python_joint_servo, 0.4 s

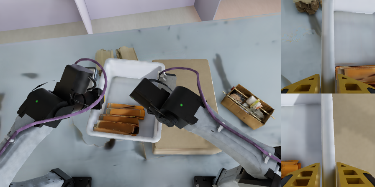R joints 55 96 103 -79 28 58, 265 -66 273, 55 -3 -83, -13 -99 -4, 15. L joints -31 76 85 -65 -6 -26, 286 159 278, 53 -20 -83, -11 -98 16, 15. Camera 3 -1 858, 45 1 -89, 0 -100 -1
right.servo_j([0.960, 1.668, 1.806, -1.374, 0.485, 1.014])
right.gripper.move(0.015)
left.servo_j([-0.536, 1.335, 1.476, -1.126, -0.107, -0.446])
left.gripper.move(0.015)

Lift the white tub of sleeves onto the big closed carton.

right.servo_j([0.757, 1.448, 1.624, -1.257, 0.379, 0.754])
right.gripper.move(0.000)
left.servo_j([-0.749, 1.504, 1.663, -1.146, -0.246, -0.672])
left.gripper.move(0.000)
